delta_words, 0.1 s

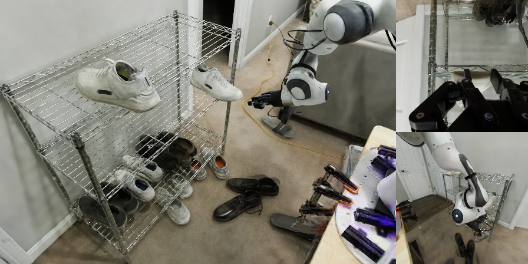R 276 767 1033, -70 51 50, -59 -1 -81, 35. Camera 647, 1 69 73, 100 -2 0

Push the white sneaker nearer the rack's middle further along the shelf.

R left 23 down 20 away 22 ccw 1 open 1
